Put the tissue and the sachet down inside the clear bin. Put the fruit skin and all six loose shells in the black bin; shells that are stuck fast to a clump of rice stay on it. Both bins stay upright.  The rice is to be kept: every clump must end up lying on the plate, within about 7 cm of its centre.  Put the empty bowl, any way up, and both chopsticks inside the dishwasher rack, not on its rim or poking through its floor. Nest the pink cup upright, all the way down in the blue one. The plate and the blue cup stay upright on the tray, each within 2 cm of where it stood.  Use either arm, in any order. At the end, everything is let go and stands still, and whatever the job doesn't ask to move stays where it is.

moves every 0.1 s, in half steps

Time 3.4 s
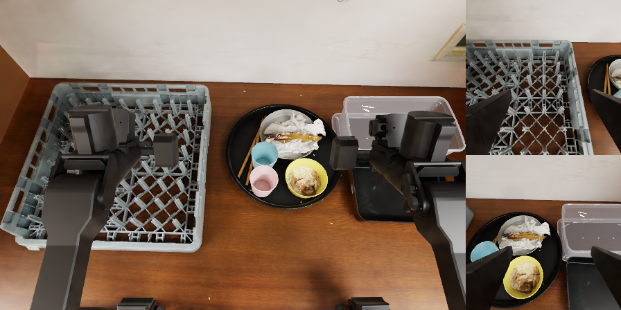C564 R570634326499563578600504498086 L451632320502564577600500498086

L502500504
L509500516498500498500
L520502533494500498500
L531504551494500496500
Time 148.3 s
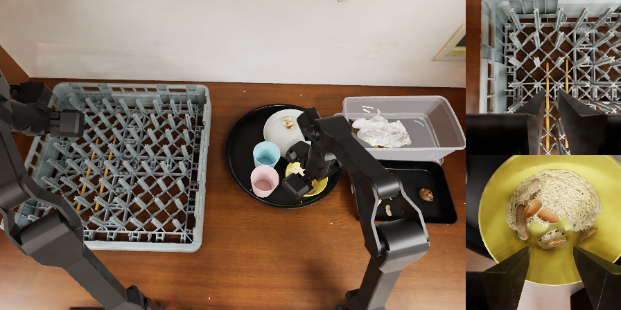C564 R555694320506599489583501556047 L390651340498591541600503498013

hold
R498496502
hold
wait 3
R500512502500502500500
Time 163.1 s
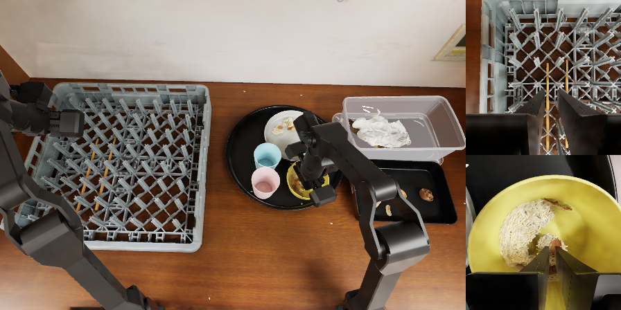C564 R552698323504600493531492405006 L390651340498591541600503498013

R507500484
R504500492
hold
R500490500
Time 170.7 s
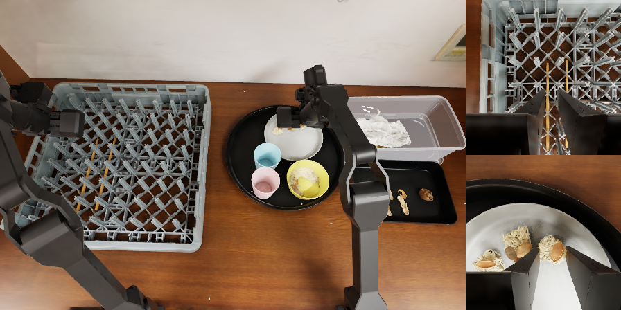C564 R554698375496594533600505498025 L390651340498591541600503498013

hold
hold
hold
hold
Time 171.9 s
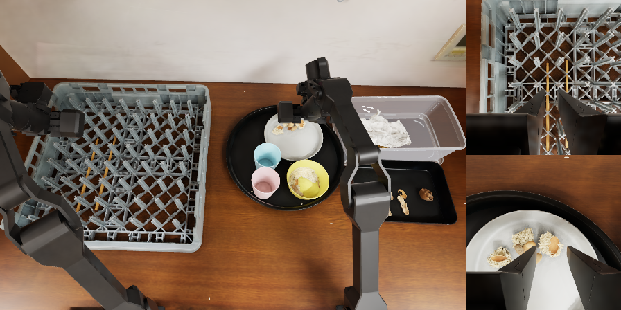C564 R554691376496594534600505499033 L390651340498591541600503498013

hold
hold
R495504488498504498475
R491508478496508498475
R491512474494508498488
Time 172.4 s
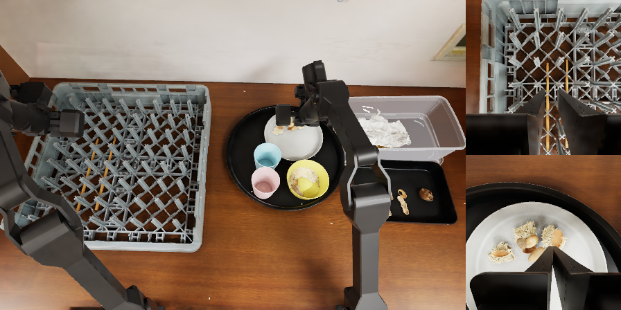C564 R553693373497595532600504496002 L390651340498591541600503498013

R489510477492508498507
R491508478494508498500
R493506480496508498500
R493508482496506500500
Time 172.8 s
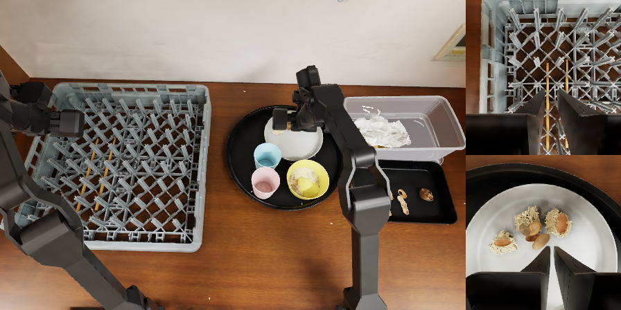C564 R551694369501596528600502490004 L390651340498591541600503498013

R493506484496504500500
R493504486496504498500
R495506486496506498500
R493506486
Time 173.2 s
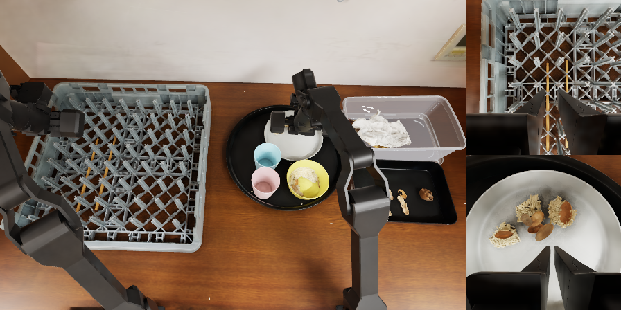C564 R550695366502597526599501487004 L390651340498591541600503498013

R493506486496504500500
R495502490
R500504496
R500508498
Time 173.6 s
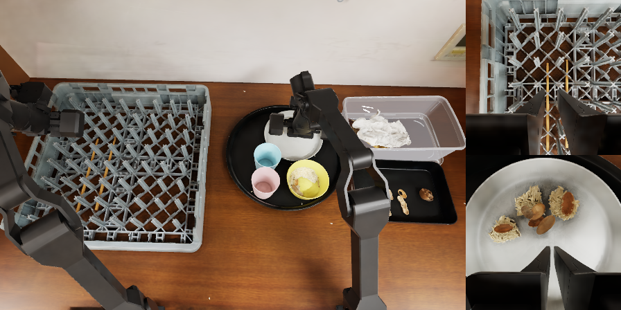C564 R549696364503597524599501485004 L390651340498591541600503498013

R500510500
R502510500
R500508500
R500508500
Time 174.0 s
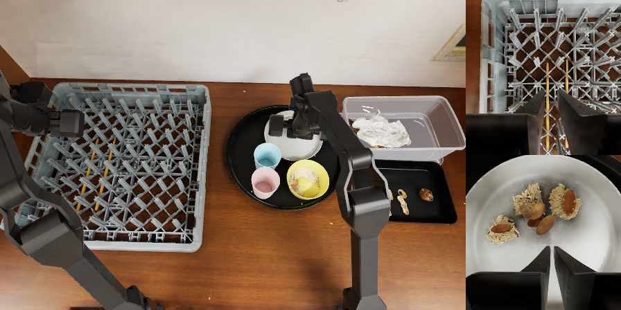C564 R549698364503597525599501485004 L390651340498591541600503498013

R500510500
R502508502
R500510498
R500510500
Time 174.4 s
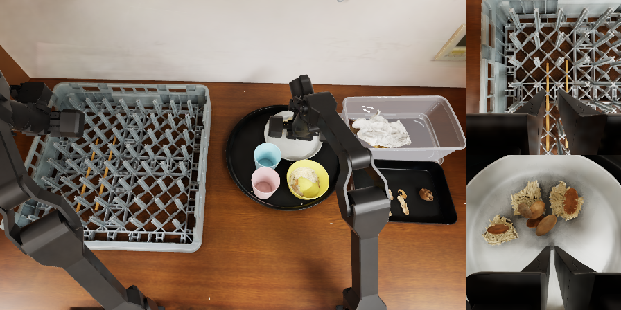C564 R549699364503597525599501485004 L390651340498591541600503498013

R500510500
R502508500
R500506500
R500506498
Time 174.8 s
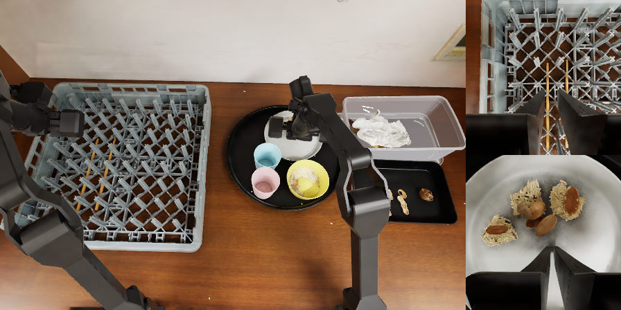C564 R549700364503597525599501485004 L390651340498591541600503498013

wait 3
R500504498
hold
hold
R498502502
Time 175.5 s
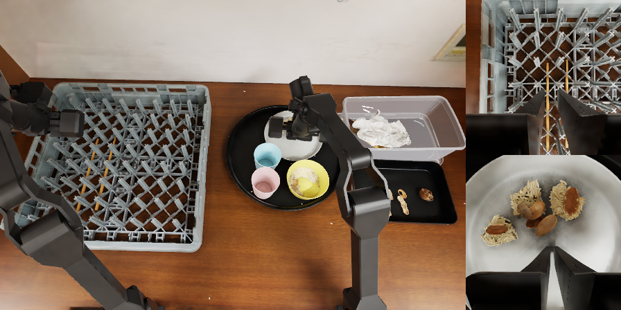C564 R549700364503597525599501485004 L390651340498591541600503498013

R494502502
R492500504
R490502505
R490500503
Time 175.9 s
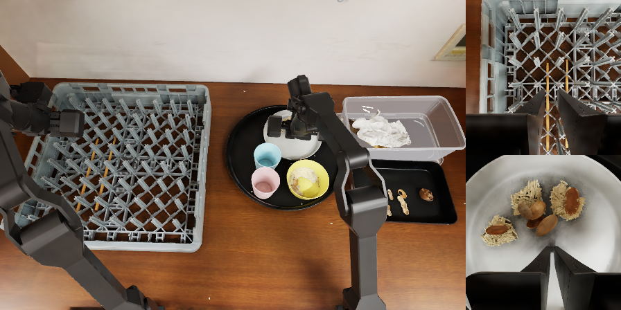C564 R549700365503597525599500485004 L390651340498591541600503498013

R490502503
R490502503
R490500503
R490502503
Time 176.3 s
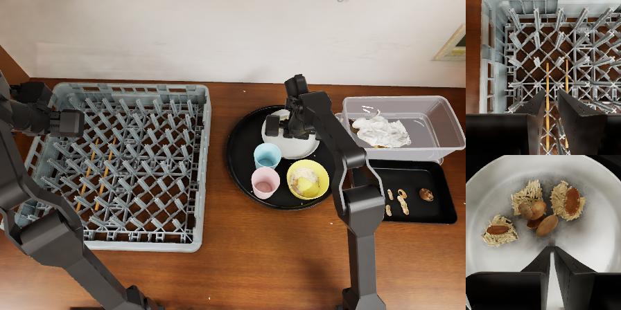C564 R547700366504597525599500485004 L390651340498591541600503498013

R494500502
hold
hold
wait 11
R498464498
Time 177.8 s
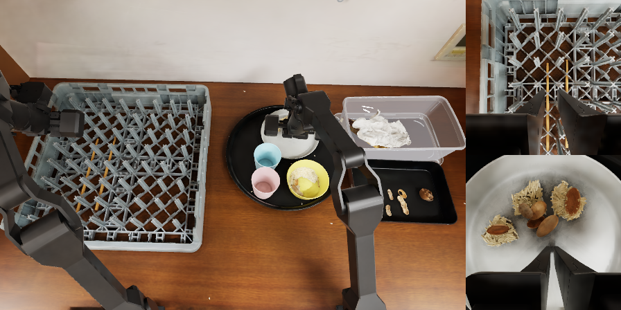C564 R546699366503597525599500485004 L390651340498591541600503498013

R498426498
R500440500
R500476498
hold
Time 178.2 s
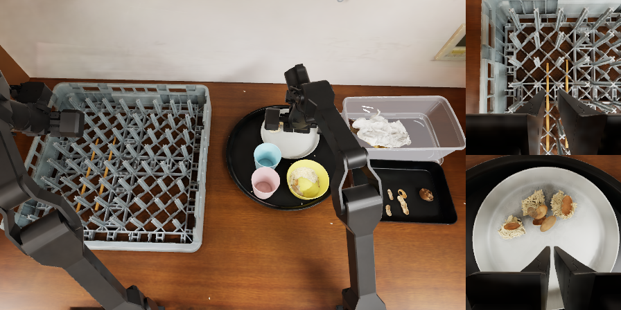C564 R546692366503597524599500486004 L390651340498591541600503498013

hold
R500494502
R500494502
R500494502
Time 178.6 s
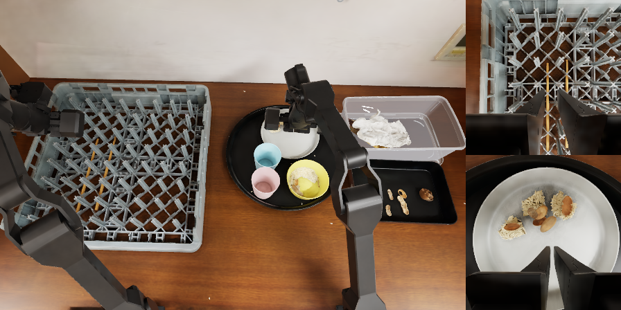C564 R546691366503597525599500486004 L390651340498591541600503498013

hold
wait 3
R502498498
R502496494498494498500
R501498486496486496500
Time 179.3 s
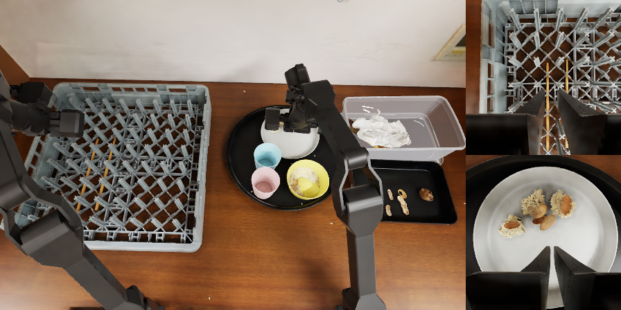C564 R546691365503597524599500488004 L390651340498591541600503498013

R503496482496478494500
R505498474494472492500
R506496470493468490500
R506494464493462490500
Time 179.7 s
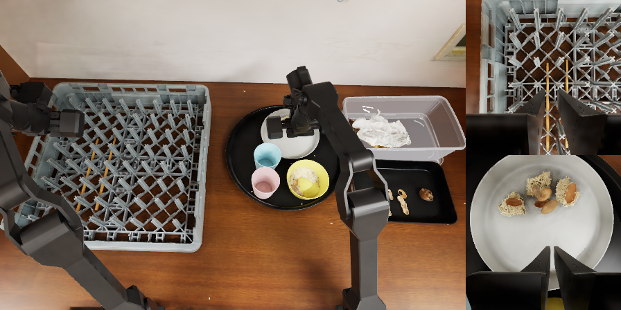C564 R547689359503598521600495508004 L390651340498591541600503498013

R508496458491458490500
R510494453491454488500
R511494449490450491500
R509496445490448491500
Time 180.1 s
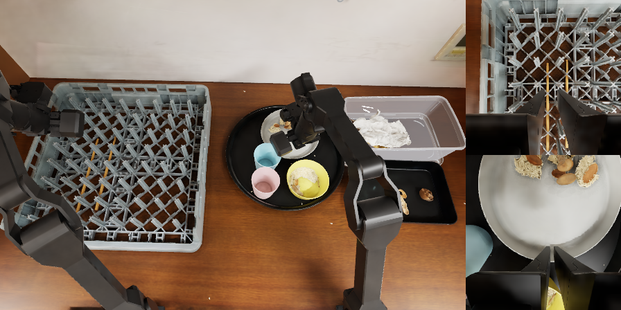C564 R549687350502599515591492541004 L390651340498591541600503498013

R511494445490448491500
R511498443490448491500
R511498441490446493500
R513500439490448493500
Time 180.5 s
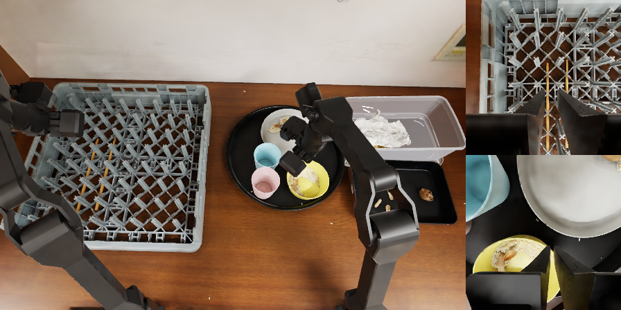C564 R551686338501600509570493571004 L390651340498591541600503498013

R509500441492448494500
R509502443492452496500
R509502447492454496500
R508502452492458496500
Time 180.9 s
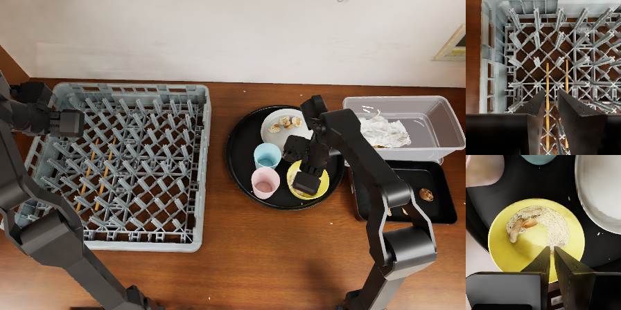C564 R553686326500600503543497590004 L390651340498591541600503498013

R508502458492464498500
R506504462494468498500
R506504468496474498500
R505504478496482498500
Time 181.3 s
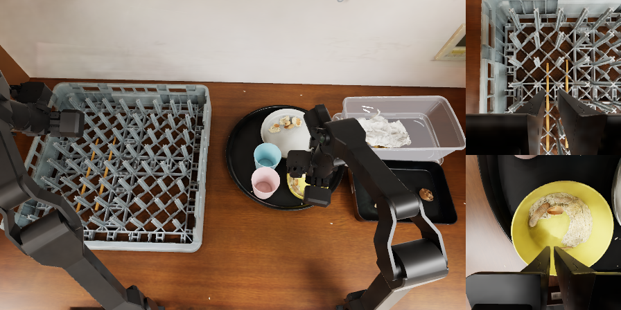C564 R555686319500600500523501597004 L390651340498591541600503498013

R501500488498490500500
R502500494
R502502496
hold
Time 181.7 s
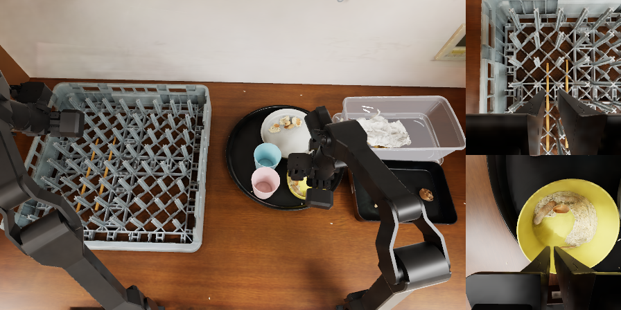C564 R555686318500600499521501598004 L390651340498591541600503498013

hold
hold
R482526505500498496500
R451570513500500492500
R440584511499500490500
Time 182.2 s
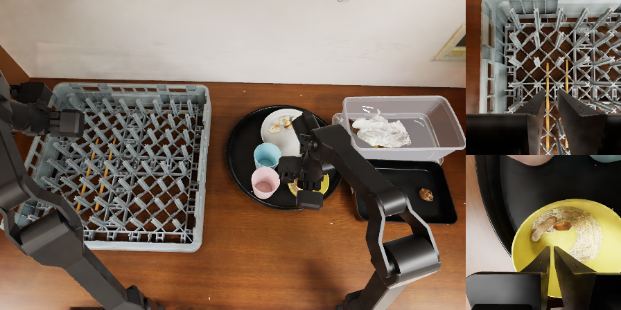C564 R549694319503600499520500598004 L390651340498591541600503498013

R466550506502500494500
R492512500
hold
hold
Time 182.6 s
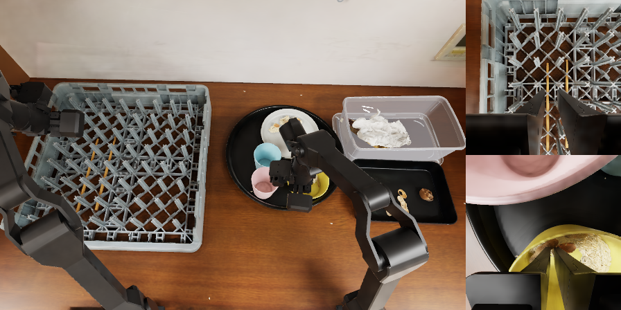C564 R547698319505600500520499598004 L390651340498591541600503498013

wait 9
R508502500
R516502501
R520502501
R522502501
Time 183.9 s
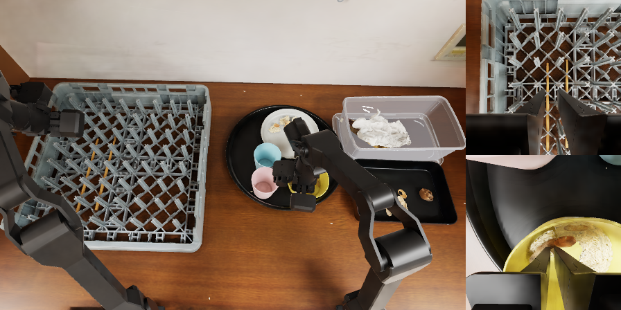C564 R549698319504600500520499598004 L390651340498591541600503498013

R520500501
R520500501
R520500501
R518500503
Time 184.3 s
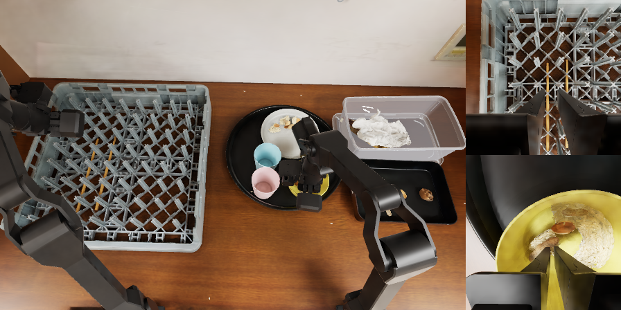C564 R553698319504600500520500598004 L390651340498591541600503498013

R514500503
R504500502
hold
R500490500
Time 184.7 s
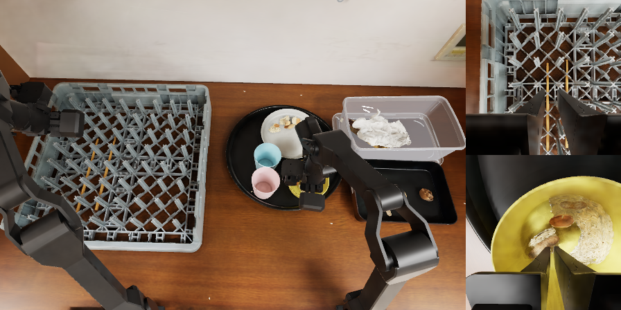C564 R555697320504600500520499598004 L390651340498591541600503498013

R500484500
R490476495494500506537
R478472491491500514537
R484482495493500510523
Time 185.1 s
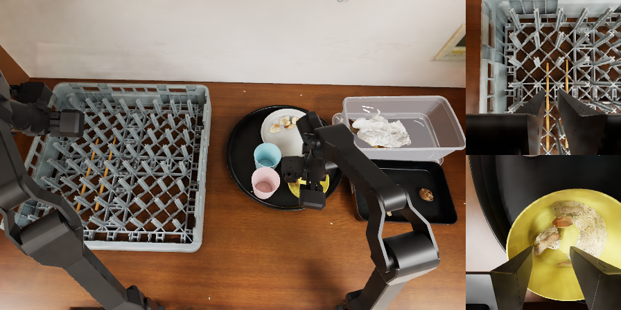C564 R552693319499600496520504598041 L390651340498591541600503498013

R494496498
hold
hold
R500500500
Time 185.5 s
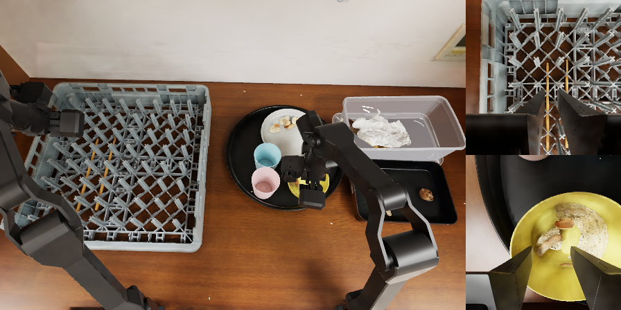C564 R552693318499600495520505598040 L390651340498591541600503498013

hold
hold
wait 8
R500512500
R502538500496500500500
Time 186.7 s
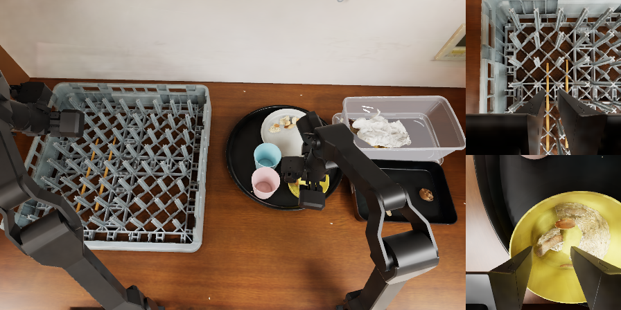C564 R552694318499600495520505598040 L390651340498591541600503498013

R500544500
R502528500
R500508500
hold
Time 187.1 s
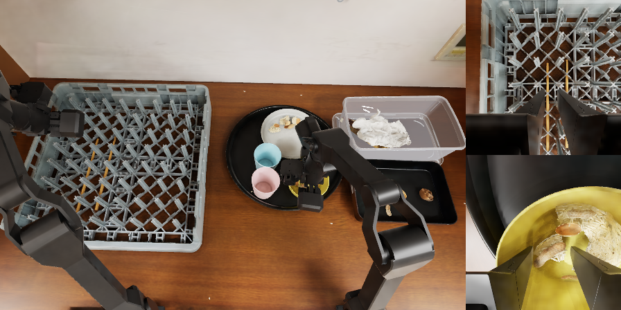C564 R553699318499600494520507598040 L390651340498591541600503498013

hold
hold
R498500500500500500483
R500498500500500500483
R500500500500500500493
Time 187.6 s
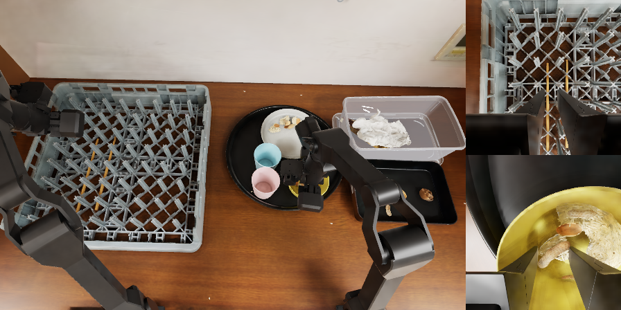C564 R553699318499600493520507598030 L390651340498591541600503498013

R500500500500500500494
R500500500500500500494
R498500500500500500494
R500468500500500500504
R500438500
R502420498
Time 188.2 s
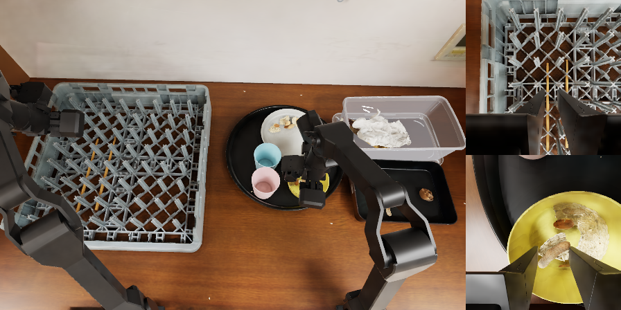C564 R552691319499600493520507598030 L390651340498591541600503498013

R500422496
R500454498
R500486500
hold
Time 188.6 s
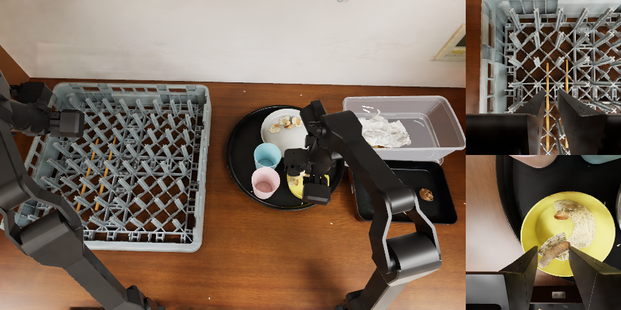C564 R552683319499600494520507598029 L390651340498591541600503498013

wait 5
R498500502500502500500
R496500508502508500500
R495498514502514502500
R491498520504522502500
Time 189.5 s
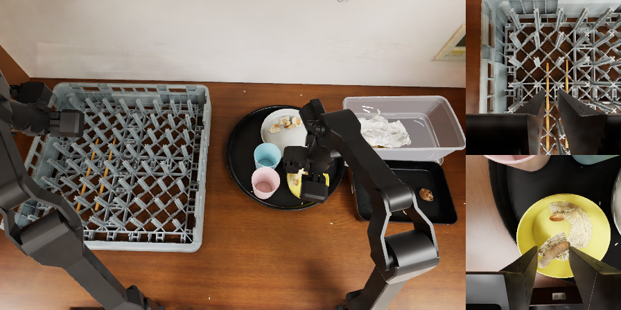C564 R552684320498600495526506596029 L390651340498591541600503498013

R489498529504528502500
R488498535504532502500
R484500539506536504500
R482500543508542504500
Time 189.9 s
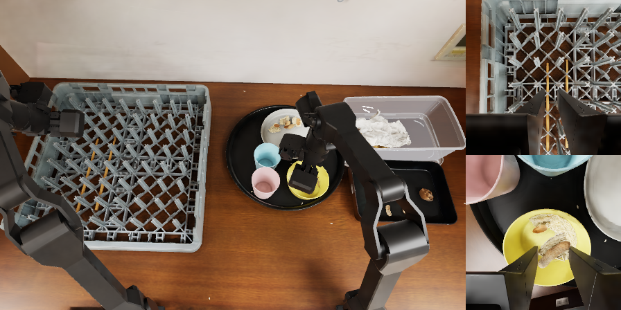C564 R549684328497600499548503588029 L390651340498591541600503498013

R482500545506546504500
R480498547506548506500
R478500549506550508500
R478502549506552508500
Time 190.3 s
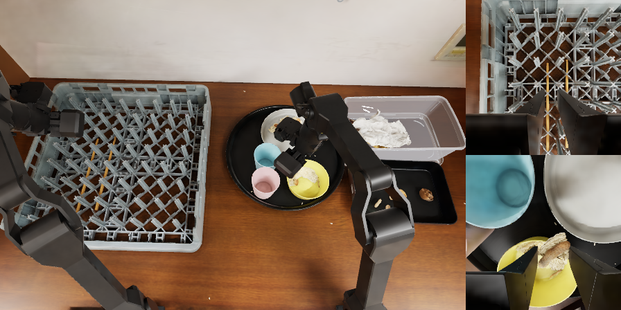C564 R545685337495600505574501567029 L390651340498591541600503498013

R477502551507554510500
R476502549507554510500
R478504549507552510500
R480504545505550512500
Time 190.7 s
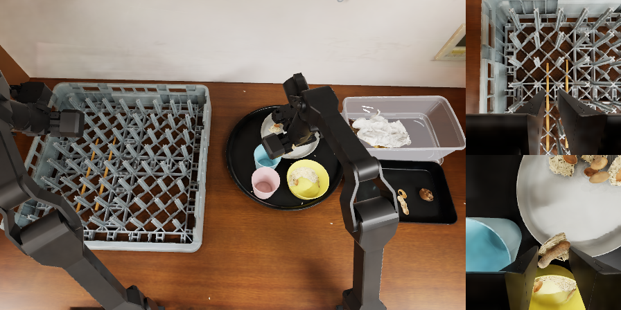C564 R540686348493599511593502536029 L390651340498591541600503498013

R480506543505548512500
R478506539505546512500
R482504537503544512500
R482504533503540510500
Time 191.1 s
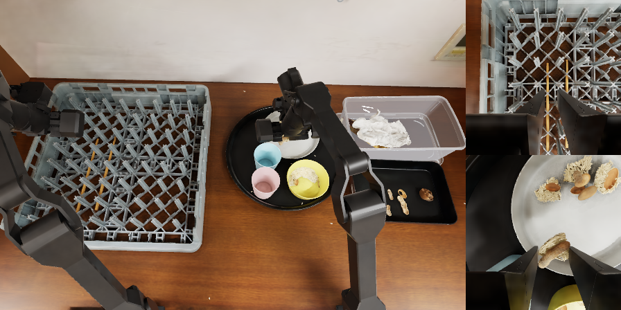C564 R536687356491598516600508505029 L390651340498591541600503498013

R485504529503534510500
R487504523502528508500
R489502519500524508500
R491502514500518506500
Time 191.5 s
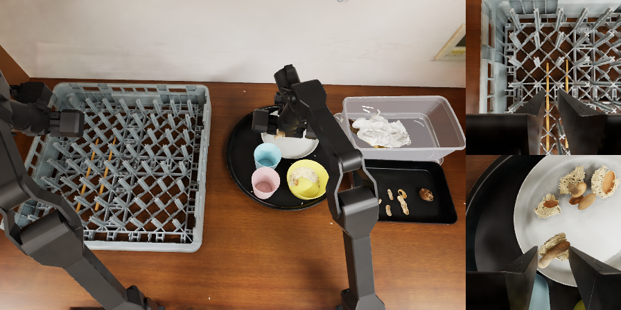C564 R534688360490598519598512486029 L390651340498591541600503498013

R496500508500510504500
R498500502
hold
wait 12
R500520502498500498500
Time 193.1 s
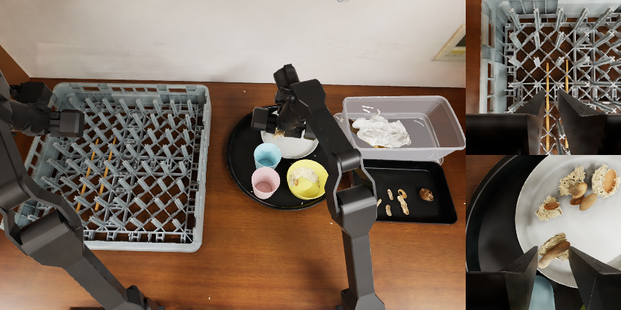C564 R533689361490598519598513483029 L390651340498591541600503498013

R500560504494500498500
R500572500494500498500
R500544498
R500510500
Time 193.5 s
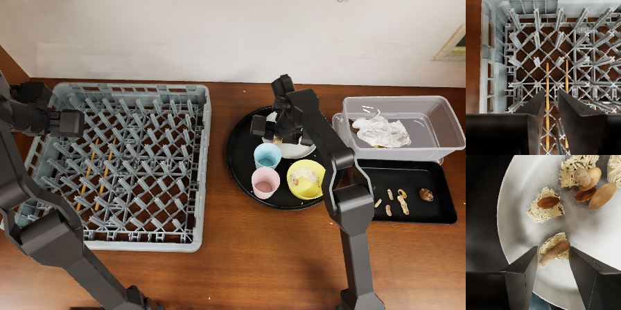C564 R534699361491598516598512483029 L390651340498591541600503498013

hold
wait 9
R500500500500500500514
R500500498498500500508
R500480500
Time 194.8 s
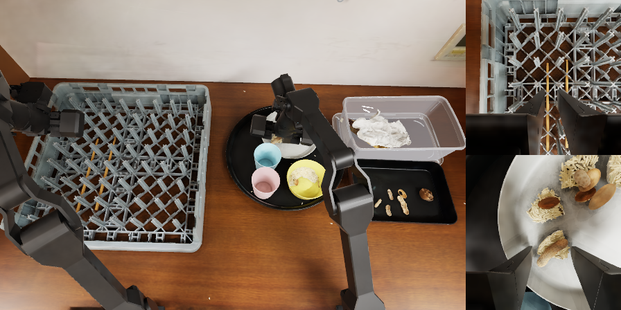C564 R534698361491598516598512483038 L390651340498591541600503498013

R500458500
R500458500504502500473
R502472500504502500471
R502490498502500500485
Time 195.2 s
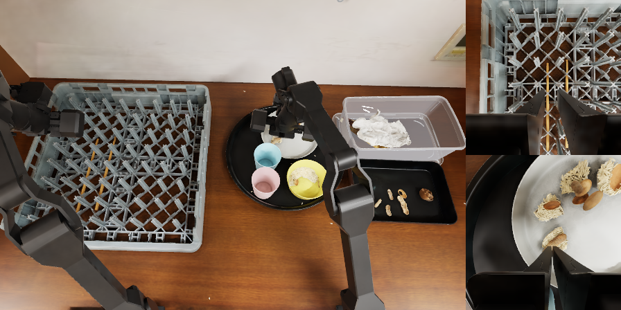C564 R533691361490598518598513483002 L390651340498591541600503498013

R502494500502500500506
hold
hold
hold
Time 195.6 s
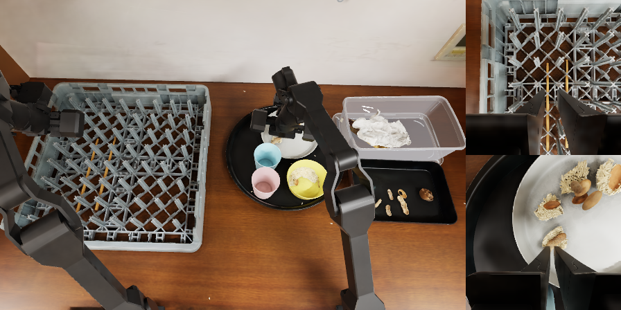C564 R533691361490598518598513483004 L390651340498591541600503498013

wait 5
R504498496498502500500
R513496481496508500500
R524490461492514500500
R535488442488520499500
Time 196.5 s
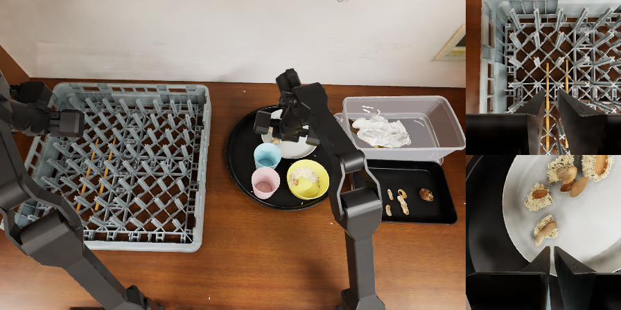C564 R537690356492599515596512476004 L390651340498591541600503498013

R542486428486524499500
R546488414484528497500
R547492403482530497500
R547496401484530497500
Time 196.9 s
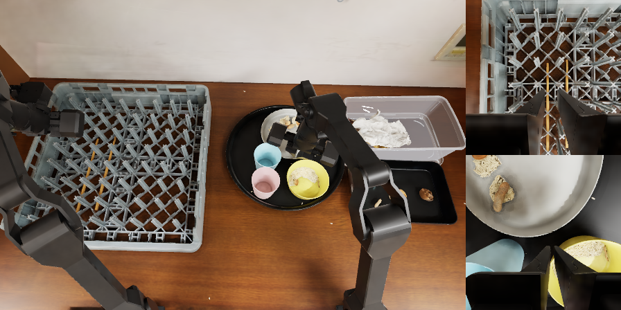C564 R546686339497600505590505457004 L390651340498591541600503498013

R543498404486526497500
R536500414488522497500
R527502435490518499500
R514502459494512498500
